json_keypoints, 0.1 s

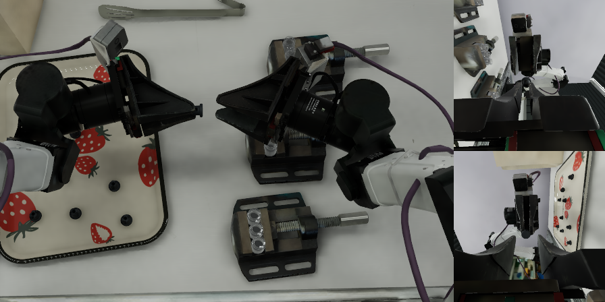R 335 -8 173, 43 90 -2, -3 -1 -100, 40. L 330 49 175, 27 -96 0, 2 0 100, 10. Camera -5 5 857, 37 -2 -93, -1 -100 2
{"right": {"points": [283.9, -116.3, 175.0, 336.2, -7.7, 202.9, 334.5, -8.1, 142.8]}, "left": {"points": [297.6, 165.1, 174.8, 330.0, 49.6, 189.8, 329.5, 49.4, 159.6]}}

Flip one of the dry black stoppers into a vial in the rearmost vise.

{"right": {"points": [282.6, -105.4, 176.3, 335.2, 3.1, 204.1, 333.4, 2.7, 143.8]}, "left": {"points": [297.6, 165.1, 174.8, 329.9, 49.5, 184.7, 329.6, 49.5, 164.7]}}
